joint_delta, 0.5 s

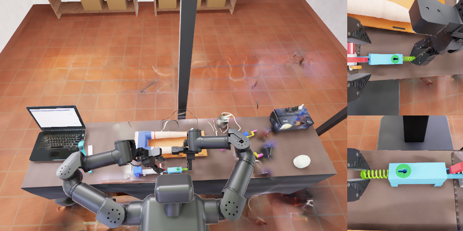R joints -97 -36 111 -113 -61 67 47, 302 -125 34, -38 1 -92, 92 1 -38, 16. L joints -102 63 -101 -138 71 52 -22, 298 56 139, 0 -51 -86, -100 -1 0, 55. Camera -82 -1 1339, 53 -2 -84, -4 -100 0

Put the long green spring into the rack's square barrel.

R506511493508493504494485 L500500500500500500500501
